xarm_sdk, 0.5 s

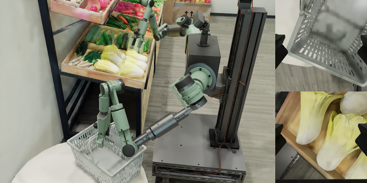R 399 -420 447, 28 44 -85, 61 -77 -19, 75. L 435 473 332, 7 -1 -100, -13 -99 0, 75. Camera 109 1551 1407, 11 -82 -56, -99 -14 0
right.set_servo_cartesian([399.2, -420.4, 446.7, -167.5, -28.9, 32.5])
right.set_gripper_position(850)
left.set_servo_cartesian([434.5, 473.0, 332.4, -179.9, -4.0, -7.5])
left.set_gripper_position(850)

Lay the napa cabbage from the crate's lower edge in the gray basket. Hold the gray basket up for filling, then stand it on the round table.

left.set_servo_cartesian([468.8, 424.7, 369.3, -179.6, -7.5, -2.1])
